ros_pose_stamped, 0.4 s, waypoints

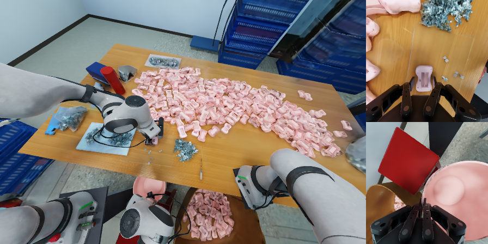R -55 113 -102, -6 -6 -100, 98 19 -7, 7. L 306 110 25, -12 1 -99, -99 7 12, 58. Camera 81 -13 699, 44 -14 -89, -14 -99 8
right_pose: {position: {x: -0.0553, y: 0.1134, z: -0.1018}, orientation: {x: -0.634, y: -0.772, z: 0.044, w: 0.003}}
right_gripper: {position: 0.0068}
left_pose: {position: {x: 0.3065, y: 0.1099, z: 0.0252}, orientation: {x: 0.680, y: -0.730, z: -0.047, w: 0.041}}
left_gripper: {position: 0.0576}

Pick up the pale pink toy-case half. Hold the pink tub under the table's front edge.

right_pose: {position: {x: -0.0601, y: 0.1358, z: -0.0821}, orientation: {x: -0.629, y: -0.776, z: 0.034, w: 0.027}}
right_gripper: {position: 0.0000}
left_pose: {position: {x: 0.3031, y: 0.1123, z: 0.0249}, orientation: {x: 0.681, y: -0.730, z: -0.048, w: 0.040}}
left_gripper: {position: 0.0466}
